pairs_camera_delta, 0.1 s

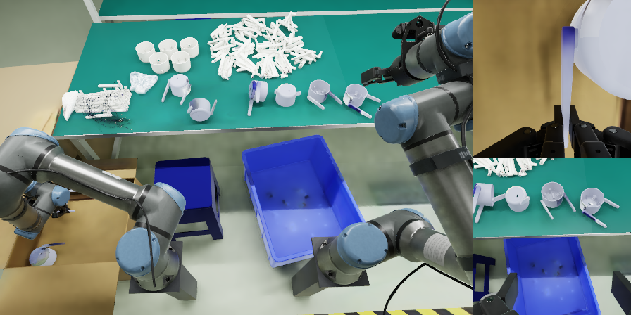R 394 -204 783, -1 0 100, 100 -2 1, 88. L -830 260 1402, 2 52 86, -7 -85 52, 7. Camera 1005, -1 -52 -86

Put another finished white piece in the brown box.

L: position x=+0 y=+6 z=+11 rotation rx=+0.0 ry=-0.1 rz=+0.0 grip=-7
